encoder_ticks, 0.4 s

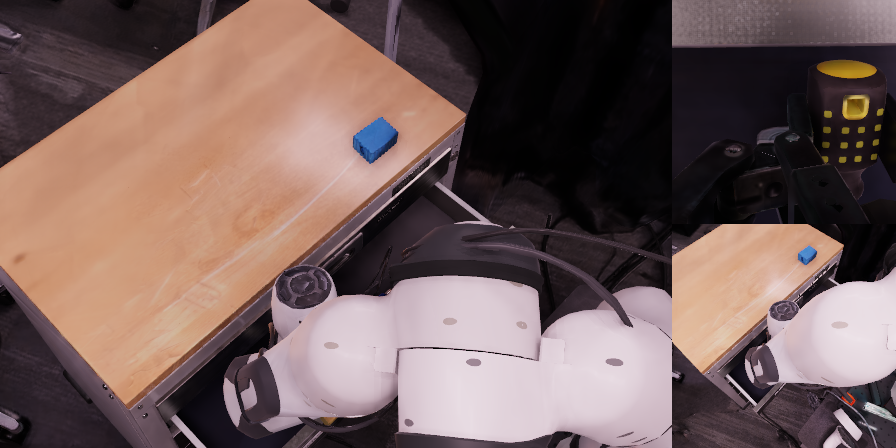R joints -115 -37 150 -139 67 161 -27, 390 170 -157, 0 0 -100, -3 100 0, 29. Camera 23 464 1088, 38 -36 -85, -68 -73 0
744,1628,3753,461,2809,3875,1736,29

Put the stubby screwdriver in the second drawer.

727,1550,3779,523,2884,3871,1685,0
